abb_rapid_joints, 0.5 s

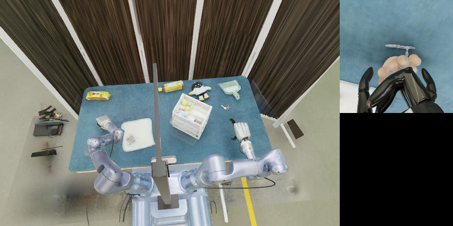R joints 3 -63 1 -93 -89 85 -6, 314 -424 198, 40 40 -83, 89 3 45, 105, tips -16 73 137, -22 164 138, -26 84 88, -42 83 81, -55 84 64. L joints -51 -96 -24 -58 -6 62 63, 477 424 27, 9 -15 -98, 88 48 0, 97, tips 30 73 133, 45 158 136, 36 81 79, 48 81 65, 66 80 60. Camera -177 -32 1308, 50 -1 -87, -6 -100 -2
T_ROB_R: MoveAbsJ [3.1,-62.7,0.6,-93.0,-89.4,85.2,-5.8], vmax, fine, tool0;
T_ROB_R: g_MoveTo 105.0;
T_ROB_R: Set_thumb [-15.7,72.8,137.3];
T_ROB_R: Set_index [-22.4,163.7,137.8];
T_ROB_R: Set_middle [-26.2,84.1,88.2];
T_ROB_R: Set_ring [-41.7,82.6,81.0];
T_ROB_R: Set_little [-54.8,84.2,63.6];
T_ROB_L: MoveAbsJ [-51.3,-96.4,-23.7,-58.1,-6.4,61.6,63.3], vmax, fine, tool0;
T_ROB_L: g_MoveTo 97.4;
T_ROB_L: Set_thumb [30.4,73.4,132.7];
T_ROB_L: Set_index [44.9,157.6,136.0];
T_ROB_L: Set_middle [36.4,80.7,78.8];
T_ROB_L: Set_ring [48.0,81.4,65.1];
T_ROB_L: Set_little [66.2,79.8,59.7];

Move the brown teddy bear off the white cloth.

T_ROB_L: MoveAbsJ [-49.9,-86.9,-24.4,-74.3,-7.3,67.3,64.9], vmax, fine, tool0;
T_ROB_L: g_MoveTo 104.0;
T_ROB_L: Set_thumb [30.3,73.7,132.5];
T_ROB_L: Set_index [44.9,157.3,136.0];
